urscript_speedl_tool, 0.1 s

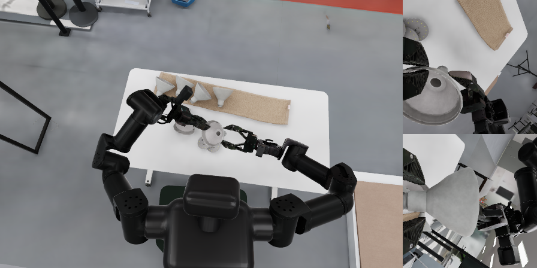R 108 1139 377, -94 8 34, 25 -50 83, 51. L 43 1108 403, 80 58 -14, 22 -50 -84, 5. Camera 1354, 1 95 31, 100 -1 0

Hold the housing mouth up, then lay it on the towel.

speedl(in_tool([-0.001, -0.001, -0.005, 0.00, 0.00, 0.00]), a=5) # right
rq_move(228) # right
speedl(in_tool([-0.001, 0.004, 0.004, 0.00, 0.00, 0.00]), a=5) # left
rq_move(255) # left
